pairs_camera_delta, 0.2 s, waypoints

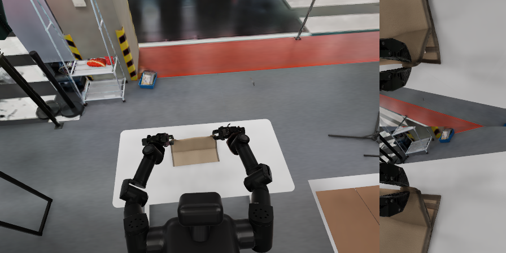R 168 64 1512, -39 15 91, 12 99 -11, 9. L -117 96 1493, 36 6 93, -11 -99 11, 9. Camera 1392, -1 -57 -82

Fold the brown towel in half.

R: position x=-1 y=+1 z=+8 rotation rx=+0.3 ry=+0.1 rz=-0.3 grip=-9 | L: position x=+0 y=+2 z=+10 rotation rx=+0.0 ry=-0.1 rz=-0.1 grip=-9
